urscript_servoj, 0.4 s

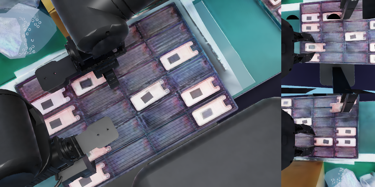R joints -101 -9 109 -99 -98 69 -1, 346 28 48, 1 0 -100, 100 0 1, 49. L joints -97 55 -106 -147 102 81 22, 185 177 48, 0 0 -100, -100 1 0, 43. Camera 154 35 755, 14 -8 -99, -49 -87 0
servoj([-1.7609, -0.1564, 1.8972, -1.7358, -1.7087, 1.2053, -0.0240]) # right
rq_move(139) # right
servoj([-1.6912, 0.9538, -1.8469, -2.5654, 1.7850, 1.4106, 0.3841]) # left
rq_move(154) # left

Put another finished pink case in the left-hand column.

servoj([-1.7344, -0.0808, 1.8812, -1.6448, -1.6797, 1.2177, 0.0059]) # right
rq_move(140) # right
servoj([-1.7615, 1.0578, -1.9308, -2.6455, 1.5709, 1.3988, 0.1893]) # left
rq_move(180) # left
